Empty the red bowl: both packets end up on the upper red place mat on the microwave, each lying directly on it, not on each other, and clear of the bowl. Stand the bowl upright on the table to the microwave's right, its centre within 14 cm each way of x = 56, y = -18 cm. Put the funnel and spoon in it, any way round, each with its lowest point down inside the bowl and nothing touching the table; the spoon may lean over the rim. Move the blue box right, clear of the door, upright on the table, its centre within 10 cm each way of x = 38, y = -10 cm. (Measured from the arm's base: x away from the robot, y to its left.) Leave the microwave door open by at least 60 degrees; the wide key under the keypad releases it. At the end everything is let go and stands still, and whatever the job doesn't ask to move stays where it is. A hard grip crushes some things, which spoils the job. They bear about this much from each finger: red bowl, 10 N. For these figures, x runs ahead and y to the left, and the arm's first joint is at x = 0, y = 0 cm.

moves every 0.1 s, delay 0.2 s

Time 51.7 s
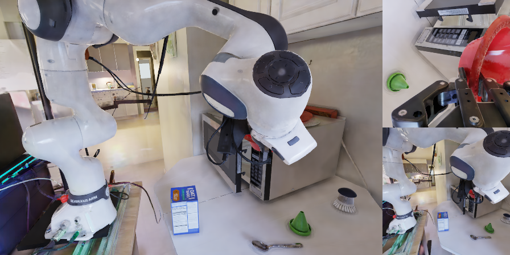C517 R551557379526561575523420556016e436466376

R490572510501501496500
R492573512500500496500
R493573513500500497500
R493573513500500497500
R494573512500500497500
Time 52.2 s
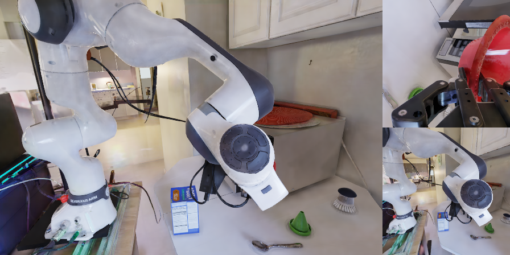C517 R542581380526559576523420555016e439469372

R496572511500500497500
R498571509500500497500
R502568507499500497500
R506565504499500497500
R510561503499500497500
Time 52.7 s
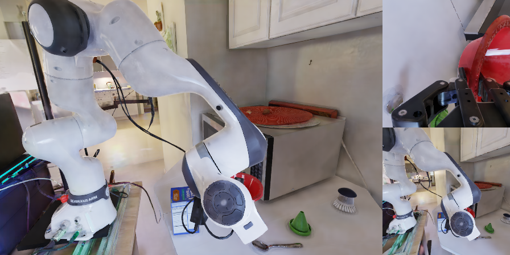C517 R535605384526559576523419554016e448475366

R513558501499501496500
R517549500500501496500
R517541500500500497500
R517533499499500497500
R517528499499500497500
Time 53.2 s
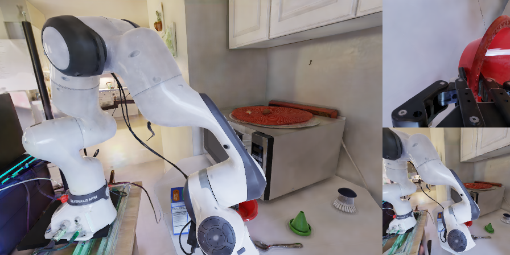C517 R533624385526559577523419554016e456484359

R516521500499500497500
R516516500499501497500
R515513500498501497500
R514511500498501497500
R513510501498500497500
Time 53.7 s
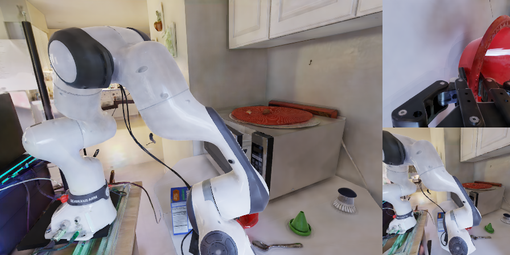C517 R534629385526558577522419554016e459489356

R513510501499500497500
R511509501
R508508501
R504505500
R501502499
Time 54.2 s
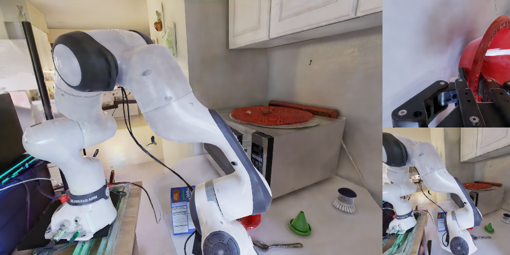C517 R536631385528558576521419555016e461490356

hold
R499498499
R499497500
R499497500
R499497500
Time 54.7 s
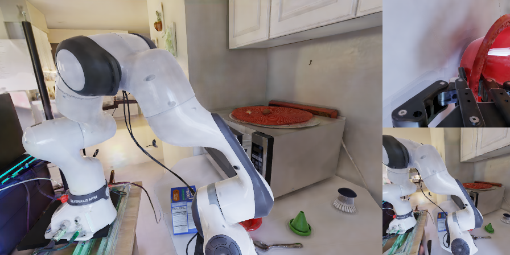C517 R537633385528558576520419555016e462492356

R499497500
R499497500
R499497500
R499498500
R499498500500500500511
R498498500500500500511
R498498500500500500509
R498498501
R494492492
R490485483
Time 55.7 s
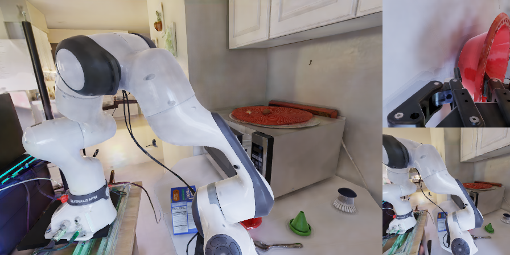C517 R538632385528558576520419555027e462492356

R487477474499499501500
R485470468498498502500
R492469474490493506500
R501470482484489510500
R512471492476485513500
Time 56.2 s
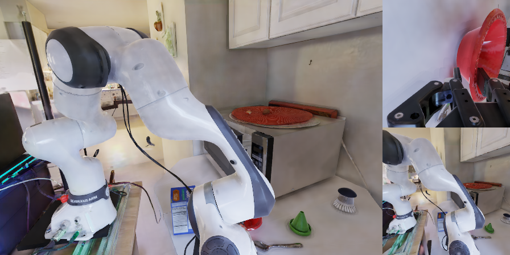C517 R537627376530560574519420557027e459488357

R523474496471483515500
R532480495467482515500
R536486492466482515500
R540494487465483514500
R543502482465484514500
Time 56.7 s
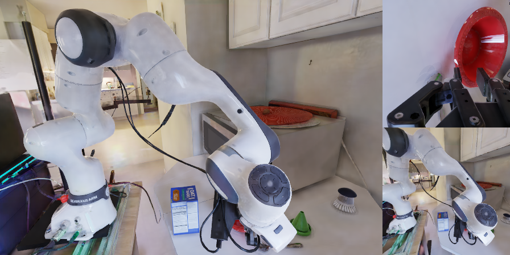C517 R542616372506583556515444582027e457481369

R545508480466484514500
R546514479468484515500
R541517480473487514500
R536518481478490512500
R525517483485495508500
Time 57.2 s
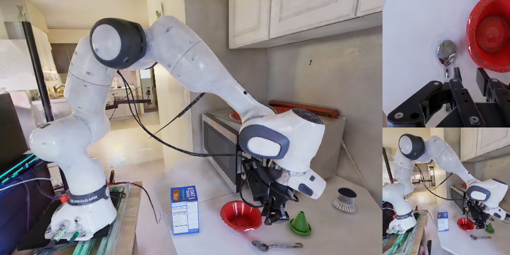C517 R555612370486598516499484599027e464483381

R516514485490498506500
R508510486494499504500
R504507488495500504500
R503506491496500504500
R503506493496500504500
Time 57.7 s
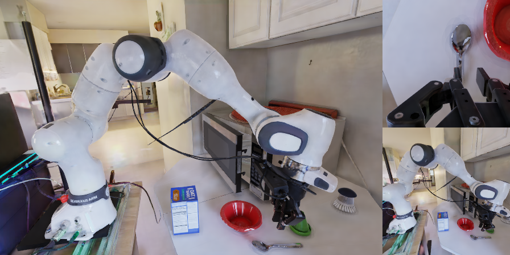C517 R562614368480598502493496600027e472491384

R504507496497500502500
R504506498
R502504499
hold
hold
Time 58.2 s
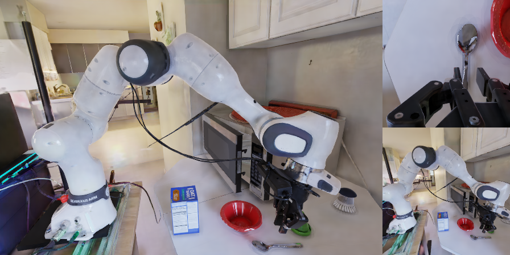C517 R563616366477597499493499600027e474493384

R499497500
R499498500
R498498501
R498498501
R498498501
R498498501
R498498501
R498498501
R497510503500501500500
R496522506500502500500
R496538508500504500500
R498552509500504500500
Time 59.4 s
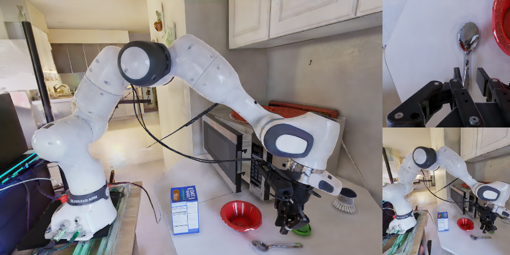C517 R563616365477597499493500600027e474494384

R501556507500503499500
R504554505501502498500
R506543503501502497500
R508531502501502497500
R509519502501502497500
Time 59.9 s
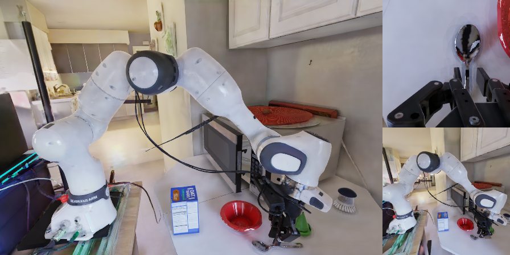C517 R560631367475597498496501600027e478500385

R510511502501501497500
R511508502501501497500
R511507502501501497500
R510508502501501497500
R509508502501501497500
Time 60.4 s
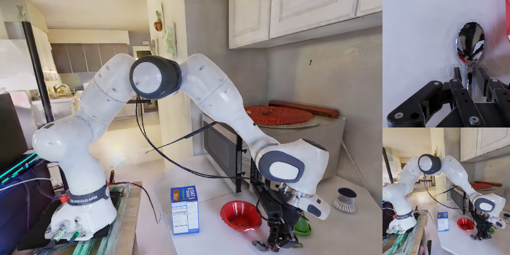C517 R560635367475597498497501600027e479502385

R508508502502501498474
R506507503502501499474
R504505502502501499476
R502504501501500500486
R500504500501500500494
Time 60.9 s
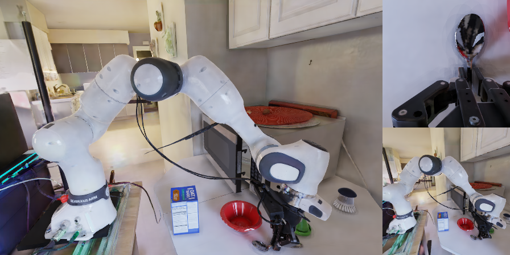C517 R562636368477597499497501600015e480503385

R499504500501500500494
R499504500501500500494
R499504500
R499504500
R499504500
R499504500
R499504500
R499504500
R499504500
R499504500
R499504500
R499504500
R502494496
R504485493
R505466492
R504448493501498500494
R499432497501497499494
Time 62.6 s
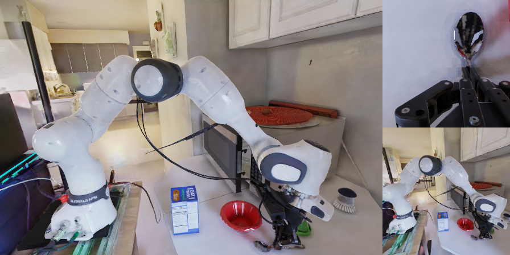C517 R563636367478598500498500600007e480503384

R494420501501495499494
R484428514503491495494
R475440525504486491494
R463461542505481485494
R455476553506477480494
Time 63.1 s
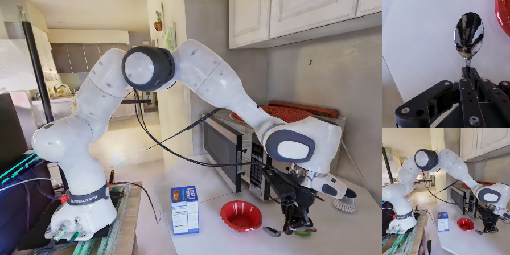C517 R569618367484599500495499600007e475495384

R448484560506474477494
R443486561506473476494
R444490554505475477494
R447494545504477479494
R456508528501483485494
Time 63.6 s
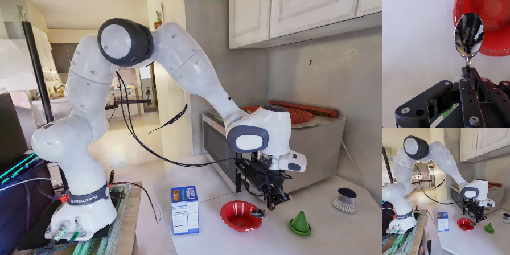C517 R563614387510599508468495595007e462481387

R465521514499487490494
R475530503498492495494
R483535499498494497494
R489530499499496498494
R492524500499496499494
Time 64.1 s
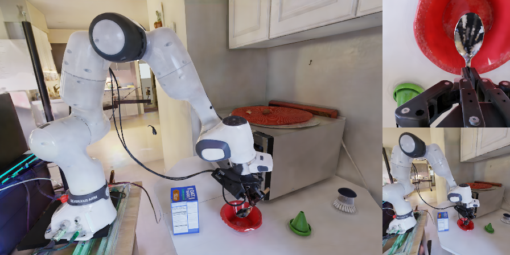C517 R552621397524596515454498589007e459478385

R495512500499496499494
R497501501499496499494
R499495501499496498494
R497495501499496499494
R497495501499496499494
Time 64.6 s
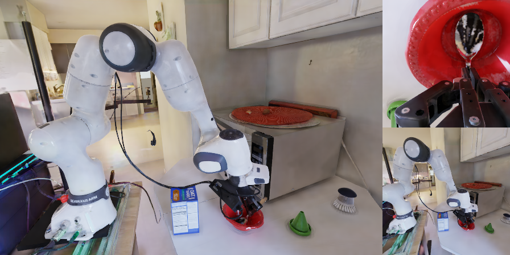C517 R551630397525596515454499589007e464482383

R497495500499496499494
R497495500499497499494
R497496500
R496496500
R496496500
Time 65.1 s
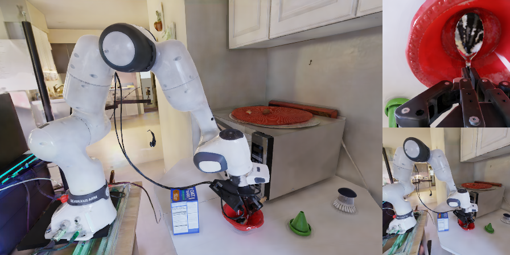C517 R551629397525596515451499587007e464482383

R495497500
R495497499
R496497499
R497498499
hold
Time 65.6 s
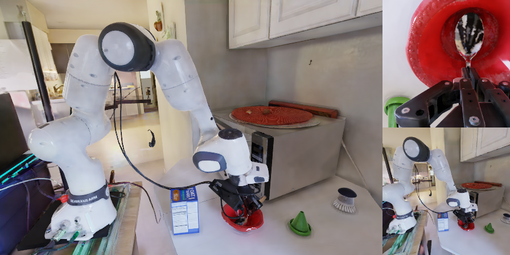C517 R551629397525596515450500587006e463482383

hold
hold
hold
hold
R501501501500500500514
R501501501500500500512
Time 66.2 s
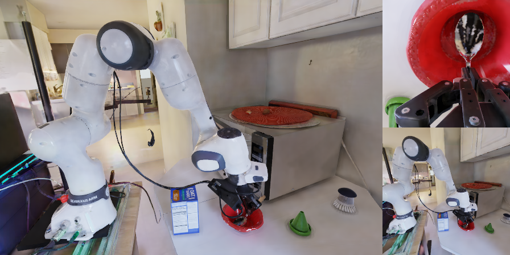C517 R550628397525596514450500587006e463481383

R501501501500500500512
hold
R499489499
R496478498
R503465496500498501538
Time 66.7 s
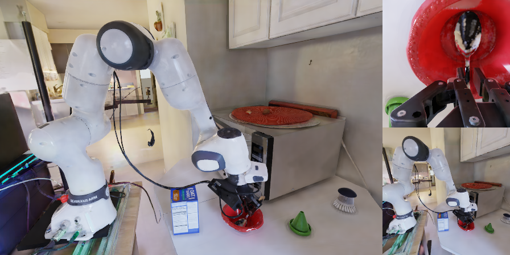C517 R550628397525596514450500587019e462481383

R508456494499495502538
R527454490498488504536
R546456485497482505527
R565471476496476506518
R576488469495473507509
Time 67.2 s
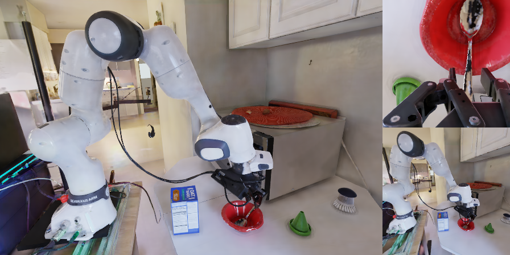C517 R554616397525596515445501584043e458477384

R580503466494472507500
R583515466494471507500
R572521471495476506500
R561522476496481505500
R541519482497488504500
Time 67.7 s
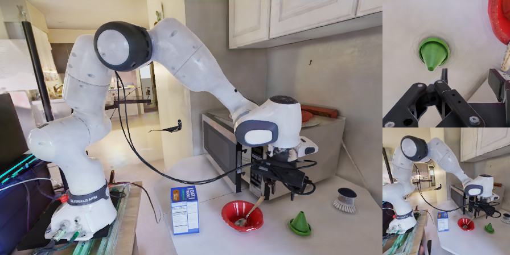C517 R578606389515598516422501562057e464484380

R525515487497493503500
R514511491497496503500
R508508493497497503500
R505507494497497503500
R504507494497498503500
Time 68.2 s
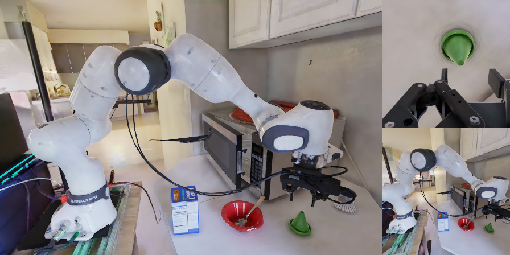C517 R590609385511598517415500553057e474495378

R504507495497498502500
R504506496
R502503497
R501501498
R500499498
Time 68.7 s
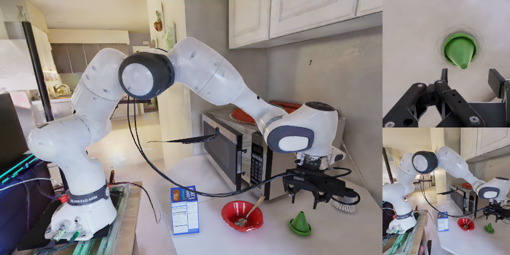C517 R591611384508598515413500550057e476498378

R499498499
R498498500
R498499500
R498499500
R498499500
R498499500
R498499500
R498499500
R498508502
R498518503
R499531505
R502542506
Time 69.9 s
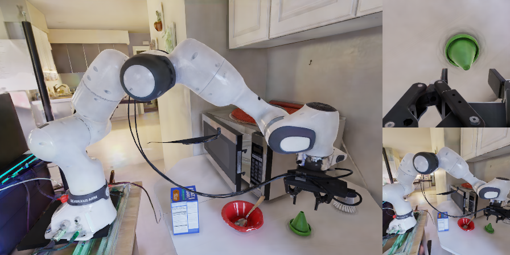C517 R591612384508599515413500550057e476499378

R506545506
R508544506
R510535504500501497500
R512526503500501497500
R513515501500501497500
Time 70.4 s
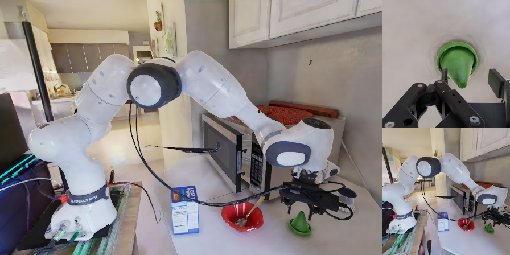C517 R589624386505599515413497550057e479504378

R513507500500501497500
R512504499500501497500
R511503499500501497500
R510504499500501497460
R509504500500501497460
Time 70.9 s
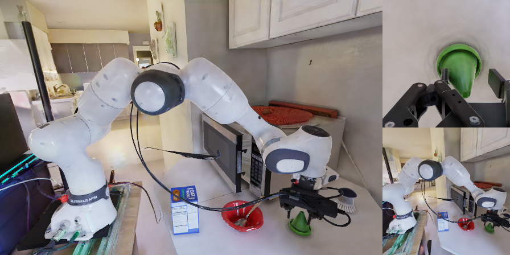C517 R589628386506599515414497550057e481507378

R508504500500501498460
R506504500500500498460
R504502500500500499465
R502503500500500499466
R500503500500500500466
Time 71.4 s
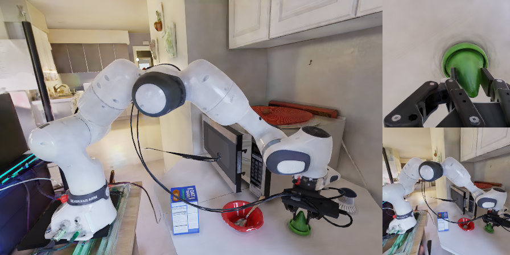C517 R592629386508599515414499551035e481508378

R499503500
R499503500
R499503500
R499503500
R499503500
R499502500
R499502500
R499502500
R499502500
R499502500
R499492500
R499481500
R499462500
R499443501501500499490
R491430502
R481424504502499499490
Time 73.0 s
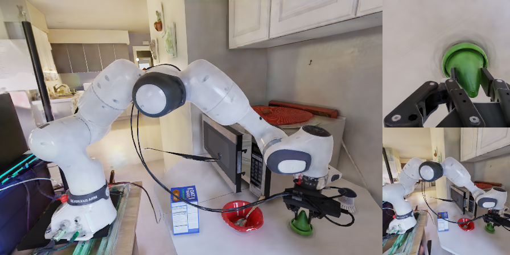C517 R593627386510598515414501551035e481507378

R458438506504499498490
R436455508506500497490
R419471509507500495490
R409481509507499493490
R404484509506498492490
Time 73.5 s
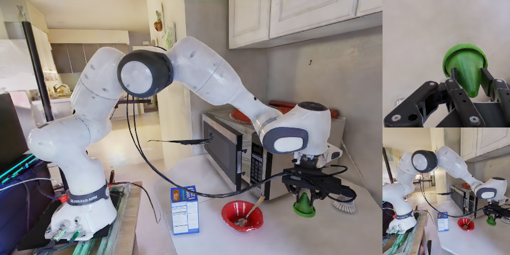C517 R591610387515597516415505552035e473495378

R402485508505498491490
R401484507504498491490
R402484505503498491490
R406490502501498492490
R411496499500498492490
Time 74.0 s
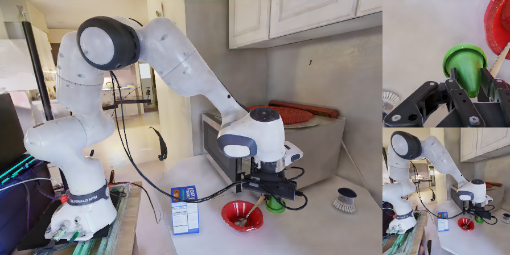C517 R566608391527592527416509553035e458479374

R428513496498498495490
R444527494497497497490
R462537494496497499490
R476542497498498499490
R485536500
